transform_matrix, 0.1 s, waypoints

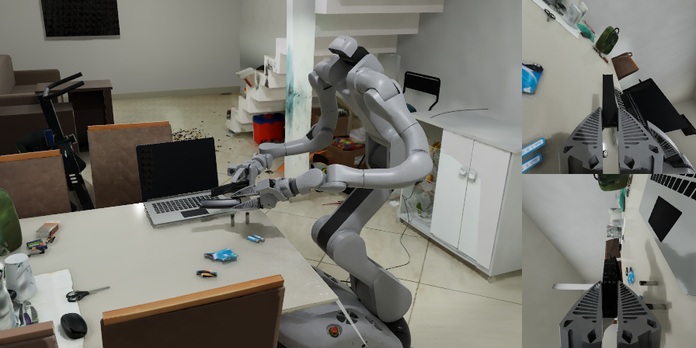R 466 -21 142, 62 78 0, 1 0 -100, 34. L 497 91 123, 70 -60 -38, -15 -65 74, 35. Camera 972 1692 843, -32 -88 -34, -94 34 0
right matrix: 0.784 0.008 0.620 0.466 -0.620 -0.001 0.784 -0.021 0.007 -1.000 0.005 0.142; gripper: 0.034
left matrix: 0.693 -0.153 0.705 0.497 0.464 -0.653 -0.598 0.091 0.552 0.742 -0.382 0.123; gripper: 0.035

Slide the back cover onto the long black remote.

right matrix: 0.785 0.007 0.620 0.466 -0.620 0.001 0.785 -0.021 0.005 -1.000 0.005 0.141; gripper: 0.000
left matrix: 0.673 -0.097 0.734 0.478 0.598 -0.514 -0.616 0.082 0.436 0.852 -0.288 0.127; gripper: 0.000
